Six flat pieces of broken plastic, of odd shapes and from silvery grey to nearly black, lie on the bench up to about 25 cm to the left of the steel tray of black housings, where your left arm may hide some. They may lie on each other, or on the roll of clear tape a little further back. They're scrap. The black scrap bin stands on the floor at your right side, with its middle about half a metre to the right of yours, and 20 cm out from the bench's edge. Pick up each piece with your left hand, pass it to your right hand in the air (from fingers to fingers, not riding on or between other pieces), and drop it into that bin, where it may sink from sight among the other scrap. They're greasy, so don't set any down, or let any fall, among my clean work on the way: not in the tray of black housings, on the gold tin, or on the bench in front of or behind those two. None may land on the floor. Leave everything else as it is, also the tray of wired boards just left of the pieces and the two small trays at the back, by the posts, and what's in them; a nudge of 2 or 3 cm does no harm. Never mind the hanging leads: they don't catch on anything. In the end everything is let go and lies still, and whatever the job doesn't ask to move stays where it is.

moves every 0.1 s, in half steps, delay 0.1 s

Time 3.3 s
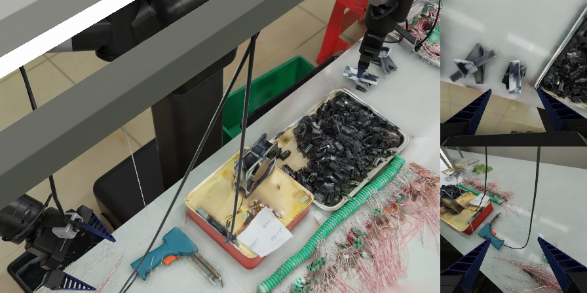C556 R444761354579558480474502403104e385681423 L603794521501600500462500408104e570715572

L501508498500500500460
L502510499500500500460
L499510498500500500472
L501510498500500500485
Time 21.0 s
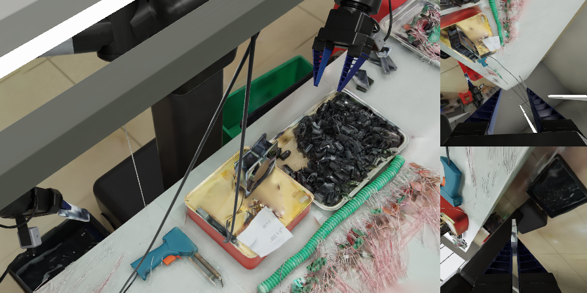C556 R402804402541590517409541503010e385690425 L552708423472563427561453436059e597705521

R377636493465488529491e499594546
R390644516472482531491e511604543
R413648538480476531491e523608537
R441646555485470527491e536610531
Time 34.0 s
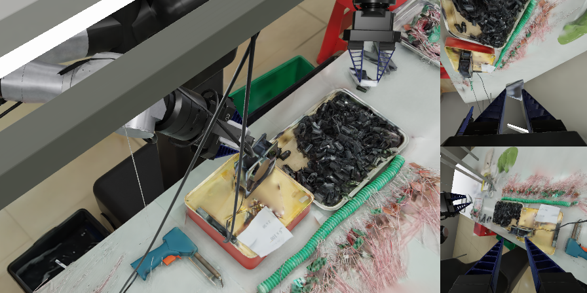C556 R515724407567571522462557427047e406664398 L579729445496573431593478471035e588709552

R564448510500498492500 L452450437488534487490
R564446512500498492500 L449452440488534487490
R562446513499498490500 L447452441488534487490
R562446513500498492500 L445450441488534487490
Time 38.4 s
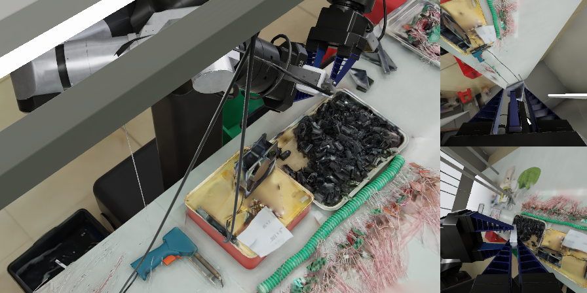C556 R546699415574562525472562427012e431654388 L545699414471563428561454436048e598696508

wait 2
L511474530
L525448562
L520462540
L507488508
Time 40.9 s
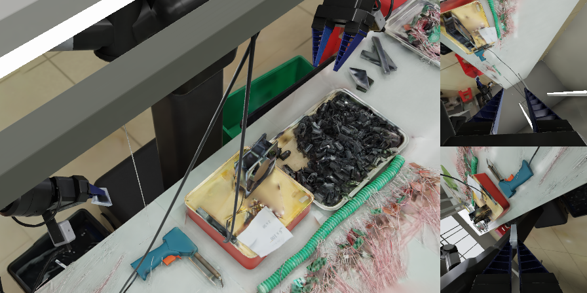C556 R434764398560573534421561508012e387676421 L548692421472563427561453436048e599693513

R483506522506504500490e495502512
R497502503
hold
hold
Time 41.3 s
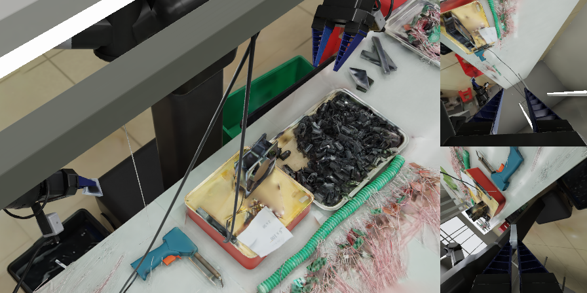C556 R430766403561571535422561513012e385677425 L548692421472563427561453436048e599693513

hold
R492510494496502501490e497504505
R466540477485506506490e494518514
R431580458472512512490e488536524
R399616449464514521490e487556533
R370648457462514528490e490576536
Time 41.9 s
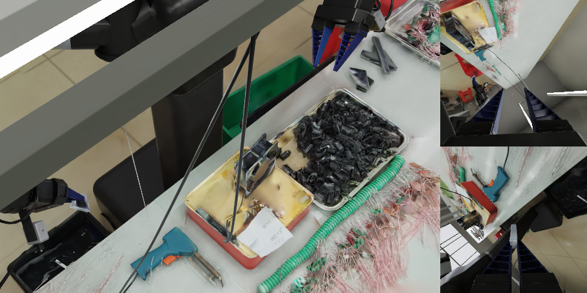C556 R419778397557579521418556508012e384683428 L548692421472563427561453436048e599693513

R358674479462508532490e497592538
R356694515470500538490e507608538
R376704552479490542490e520618532
R406706578485476540490e534622523
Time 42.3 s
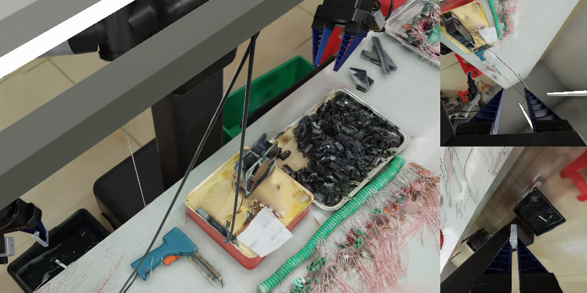C556 R389816395533594497406533497012e384702436 L548692421472563427561453436049e599693513

R443696596494460535490e549624517
R480678600499448532490e561616509
R513652586500442527490e568602503
R535622569502440520490e569586500
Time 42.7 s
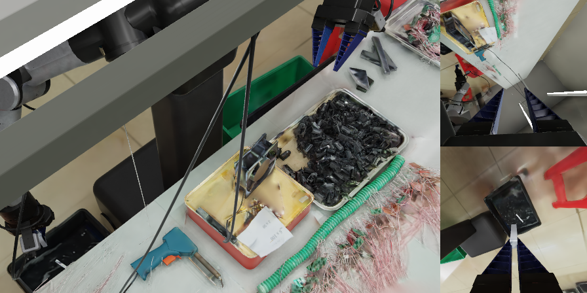C556 R377855415508600498407507464012e394726440 L548692421472563427561453436049e599693513

R545594545501444512490e563570496
R541564525500456506490e553550495
R526536511499472504490e530526497
R511514503501490502490e512510497
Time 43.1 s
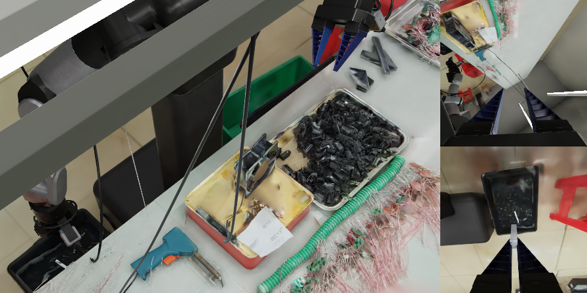C556 R385872424500600500425499434012e405739440 L548692421472563427561453436049e599693513

R504502499
hold
hold
hold
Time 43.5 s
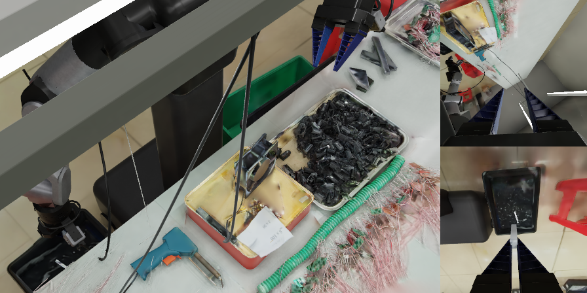C556 R386873424499600500427499432012e406740439 L548692421472563427561453436049e599693513

hold
R500500500500500500537
R500500500500500500537
R500500500500500500527
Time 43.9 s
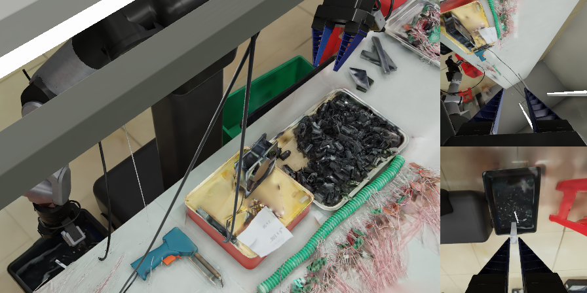C556 R386873424499600500427499432029e406740439 L548692421472563427561453436049e599693513

R500500500500500500508
hold
hold
hold
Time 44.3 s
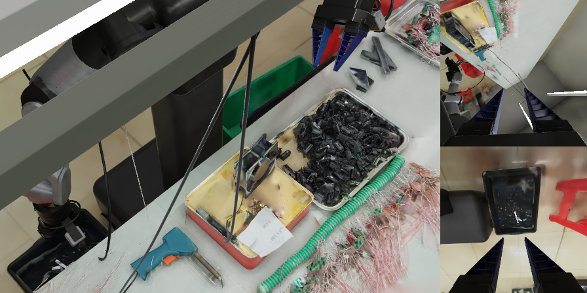C556 R386873424499600500427499432047e405739439 L548692421472563427561453436049e599693513

R503474497501498498500
R507448496501498496500
R512418499502496491500
R523402500502496487500
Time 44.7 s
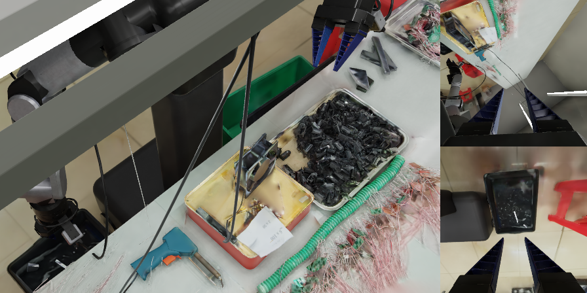C556 R386865423501600500427501432047e398731440 L548692421472563427561453436049e599693513

R519394494502496487500
R521394494502496487500
R519394494503496489500
R517394495503496489500
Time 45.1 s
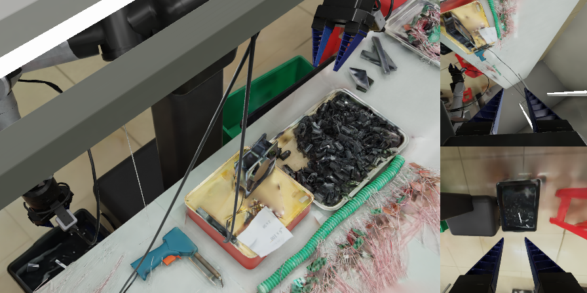C556 R390844422510599502429508430047e386710439 L548693421472563427561453436049e599693513

R522396491503498489500
R526398488503498489500
R545406484502496485500
R559412480502496485500
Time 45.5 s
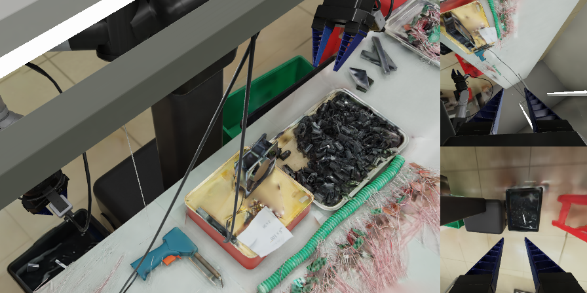C556 R395822420519598505432517429047e382690436 L548693421472563427561453436049e599693513

R572422476502496485500
R578430475502494485500
R580432474504494484500
R582432474504496484500
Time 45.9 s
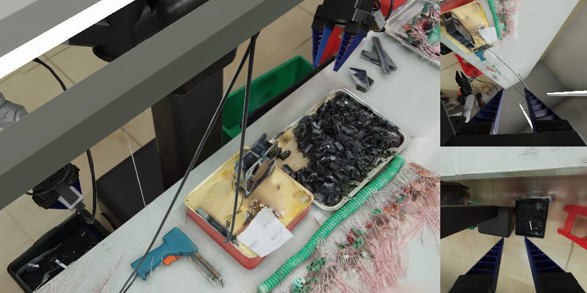C556 R410806416529595508436526428047e383678434 L548693421472563427561453436049e599693513

R581432472501496483500
R580432474501496483500
R545460483500498492500
R512488492
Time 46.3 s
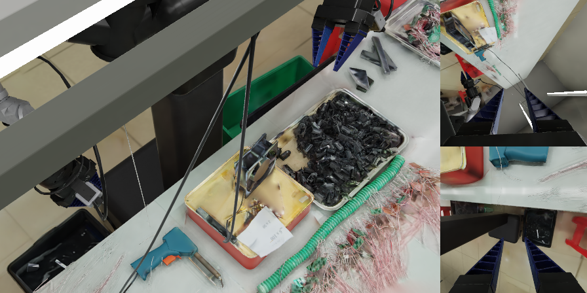C556 R426793411539591511441534427047e384672434 L548693421472563427561453436049e599693513

hold
hold
hold
L504502501e501504504
L520510498501494502500e501512510
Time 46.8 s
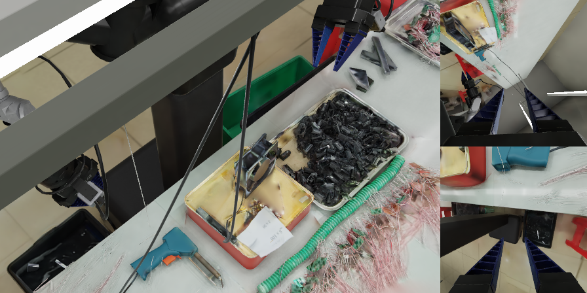C556 R427792411540591511441534427047e384672434 L548693421471563428561453436049e599694513

L543520496502488506500e499524517
L565530495504484507500e499534525
L587542497505480509500e496540535
L604558505507476510500e492548544
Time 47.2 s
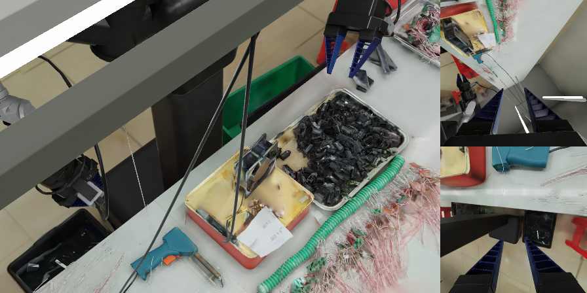C556 R427792410540591511441534427047e384672434 L558698421475563427567457440049e598699517

L618576517512472511500e488552551
L630594530514468512500e484554559
L638612549518466511500e478554567
L639628574522464510500e472550573
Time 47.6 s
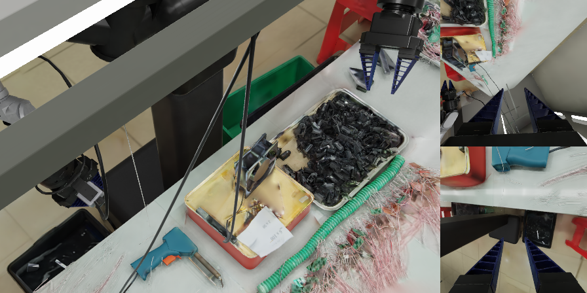C556 R427792410540591511441534427047e384672434 L586718427487569429583468454049e595711530

L636638599526462509500e466544577
L629650625530462510500e461538580
L615654649532462509500e455530582
L597652673536464508500e452522583
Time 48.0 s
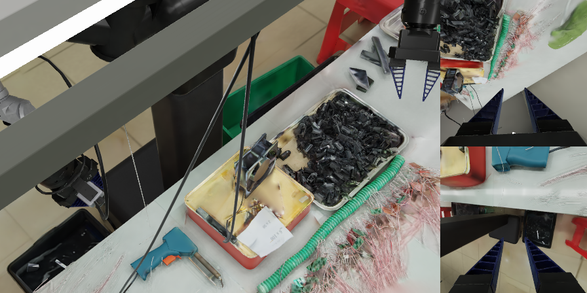C556 R427792410540591511441534427047e384672434 L610744447498580440593480469049e588718544

L576644692538466508500e449512580
L556630704538468510500e447504576
L536614713540472509500e448496570
L521596711538474508500e450490565
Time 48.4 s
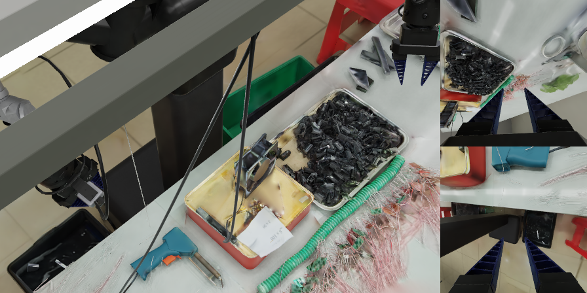C556 R427792410540591511441534427047e384672434 L624773487504593465599491487049e577721560

L505578699536476508500e452486558
L494558683533480507500e458482548
L487540660529484506500e464482540
L485526632523488506500e470482532
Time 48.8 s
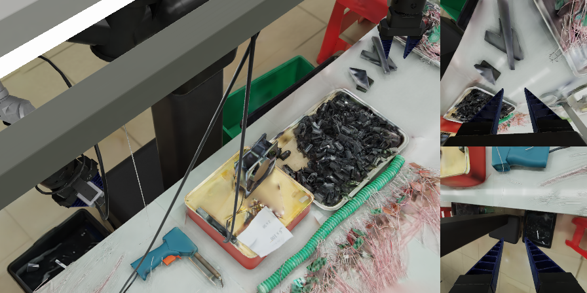C556 R427792410540591511441534427047e384672434 L624790530502600492600498502049e568718571

L487516598516492506500e480486523
L492506559511494503500e489490512
L499500523506496498500e495496506
L502498508
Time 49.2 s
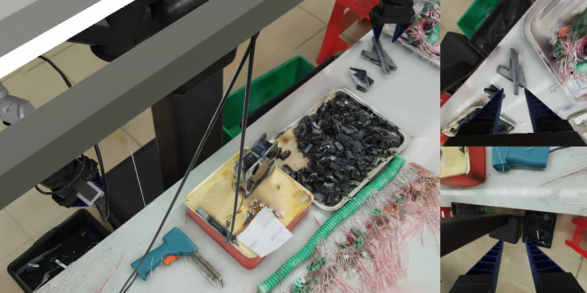C556 R427792410540591511441534427047e384672434 L622792543499600500600501506049e564716575

L504498501
L504498501
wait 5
L502522501500500500493
L504546501500500500493
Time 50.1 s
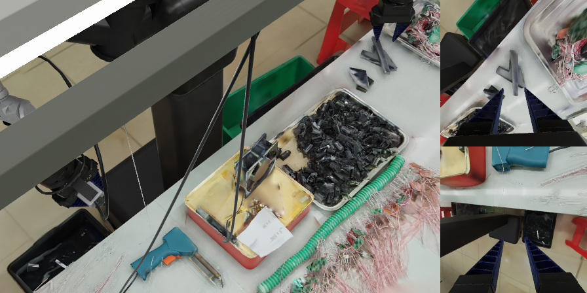C556 R427792410540591511441534427047e384672434 L622792543501600500600499507047e564717575

L500558500
L500558500
L498544499
L495532497
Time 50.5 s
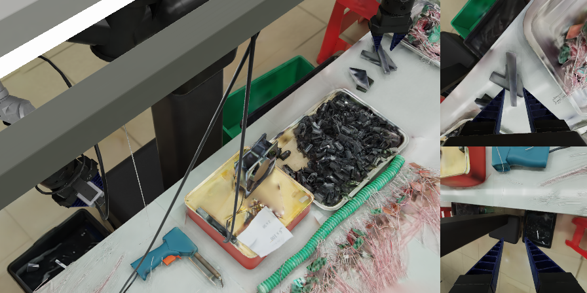C556 R427792410540591511441534427047e384672434 L623803544501600500600499507042e564720573

L499520498
L498514499
L498508499499502502460
L496504499499502502460
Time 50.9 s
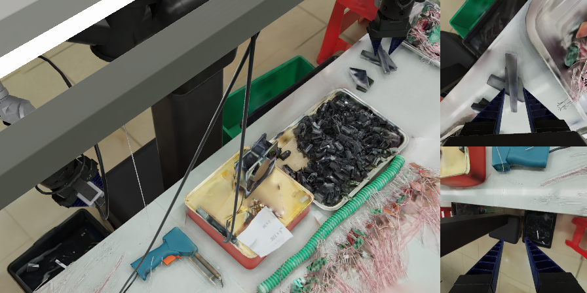C556 R427792410540591511441534427047e384672434 L623806544501600500600499507035e564722571

L498502499500500500472
L498502499500500500483
L498502499500500500483
L496502499501500502483
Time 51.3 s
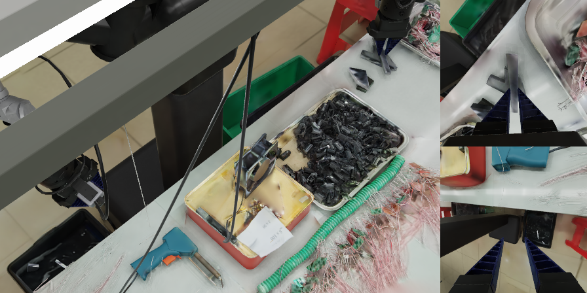C556 R427792410540591511441534427047e384672434 L624806544501600500600499506018e564722571

L496490499
L498476499
L502456499
L502446501
L502466501
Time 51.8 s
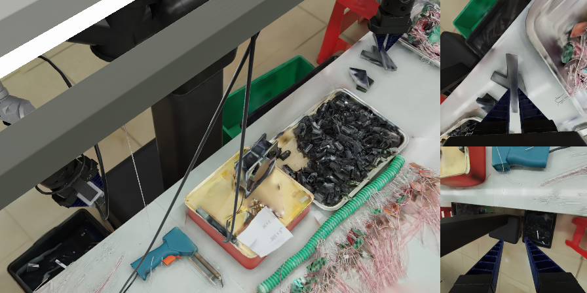C556 R427792410540591511441534427047e384672434 L623800543499600500600501507018e565720572

L502488499
hold
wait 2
R522484496501498498500 L489484478496506499490
R543466489500498494500 L479468456489512497490
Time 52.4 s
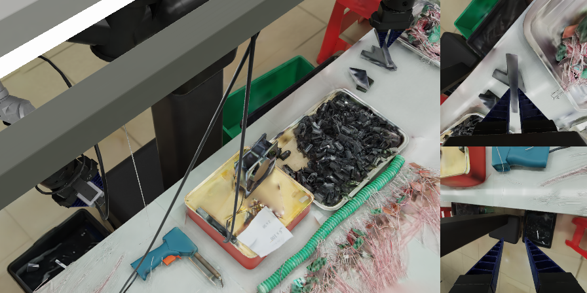C556 R428791410540591511441535427047e384671433 L622796542500600499600500505018e564718574

R568448482502498491500 L467454431484516496490
R580438482503498491500 L459444416482520497490
R589434482501496489500 L459440410480522496490
R587434485501496489500 L457440413480522496490
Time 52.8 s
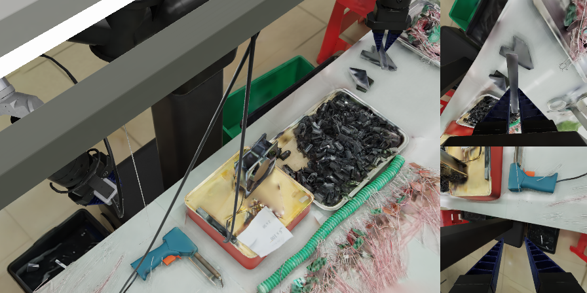C556 R441781406545588512444539427047e385669431 L615787528501599488600498493018e562718576

R586434487501496489500 L455440411480522496490e500486506
R586432487501496489500 L457440411480522496490e507484504
R588432488501496489500 L460440414482522495490
R591432490501494489500 L459438410480522496490
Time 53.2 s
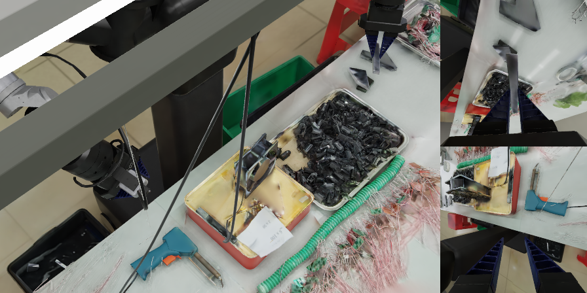C556 R462765403552584515448545427047e387667426 L605773507500596472597493477018e562717576

R590432494501494489500 L458438408480522496490
R588434495501496489500 L459438410480522496490
R589434499501496489500 L459438410479524494490
R587432499501496489500 L456440409479522494490e536492479
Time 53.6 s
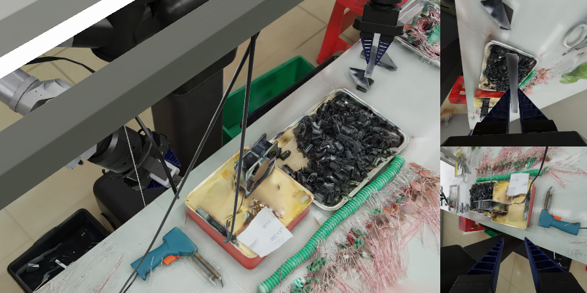C556 R480752403558580517453550427047e390668418 L596760488497591458592486463018e567717572

R588432503501496489500 L456440409480522496490e542488473
R588432503499496490500 L455440411480524496490
R589430505499496488500 L456438409480522496490
R588430507500496487500 L454438409480522496490
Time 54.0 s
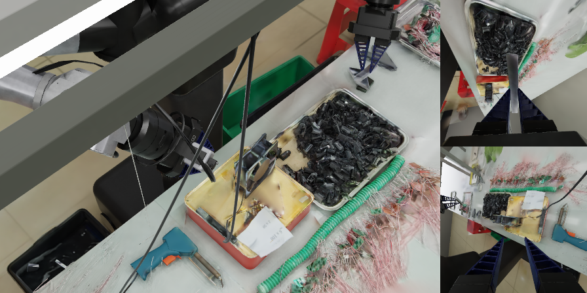C556 R496740404562576519457553427047e396667409 L588749472492585447586479453018e574716567

R588432509501496489500 L454438409480522496490
R588432509499496490500 L454440409480522496490
R587430512501498489500 L454438409480524496490
R588428516501498489500 L454438409480524497490
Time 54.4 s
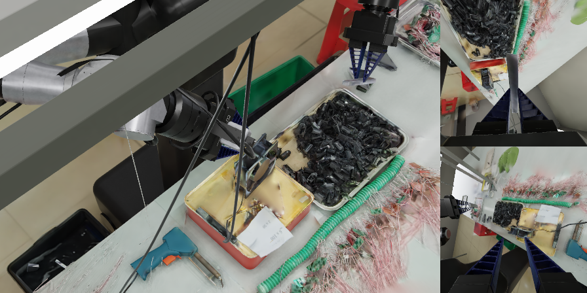C556 R517724407568570522463558427047e407664397 L577735450484575436575467443018e585714554

R587428518500496487500 L456438409480522497490
R585428521500496487500 L454438409480520496490
R585430521501498489500 L456438409480520496490
R586430523501498489500 L454438409479522498490
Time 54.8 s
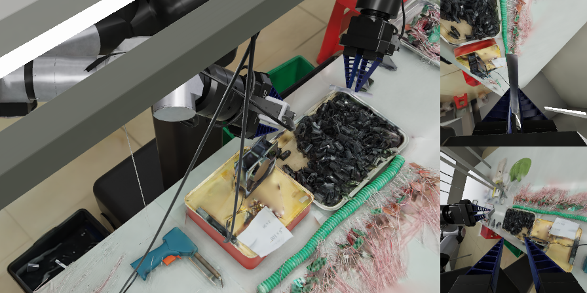C556 R532712411572566524469561427047e418659391 L568724434477568430566458438018e592712540

R571440521500500492500 L463448425487514498490
R555450517 L472460440
R529472508 L479472464
R508490500 L483484486
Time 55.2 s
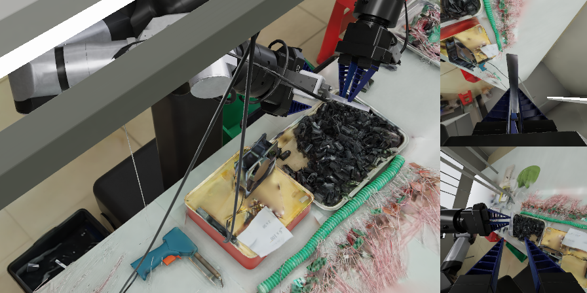C556 R546701415574562525472563427047e430654388 L561714419472562427561453436018e596710524

L488492495
L488492495
L491492497
L491492497
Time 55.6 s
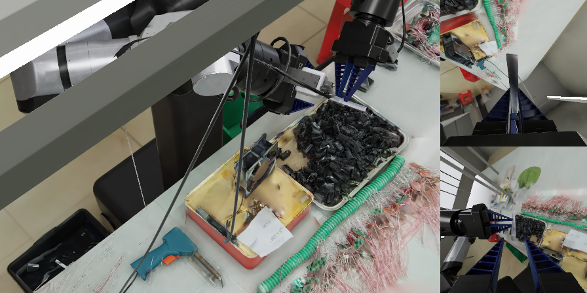C556 R546701415574562525472563427047e431654388 L559712419472562427561453436018e596708521

L491494497
L491494497
L491494497
L493494498
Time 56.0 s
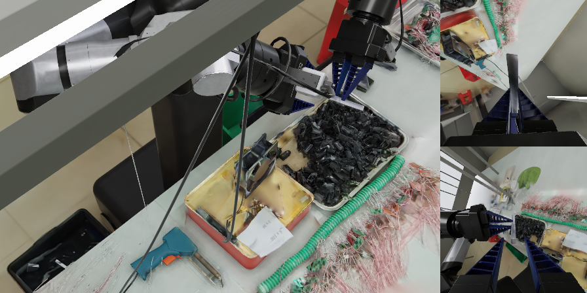C556 R546701415574562524472562427047e431654388 L557711418472562427561453436018e597707520

L493496498
L493496498
L493496498
L493496498
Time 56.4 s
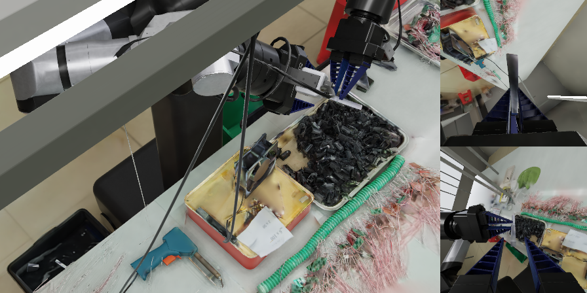C556 R546701415574562524472562427047e431654388 L556710418472562427561453436018e597707519

L493496498
L493496498
L493496498
L493496496
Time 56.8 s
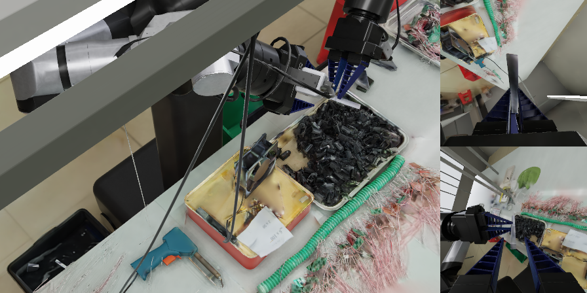C556 R546701415574562524472562427047e431654388 L555709418472562427561453436018e597706518

L494496495
L496496499
R500500500500500500460 L498498499
R500500500500500500460 L499500498
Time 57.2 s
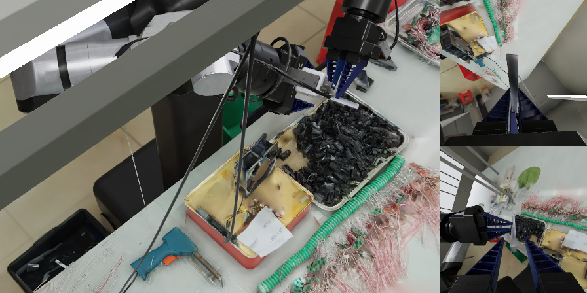C556 R546701415574562524472562427040e431654388 L554708417472562427561453436018e597705517

R500500500500500500467
R500500500500500500486
R500500500500500500491
R500500500500500500491
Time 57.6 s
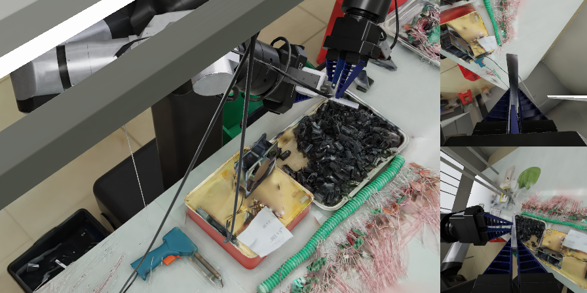C556 R546701415574562524472562427010e431654388 L554708417472562427561453436018e597705517

R500500500500500500491
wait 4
L500500500500500500540
L500500500500500500540
L500500500500500500540
L500500500500500500535
L500500500500500500521
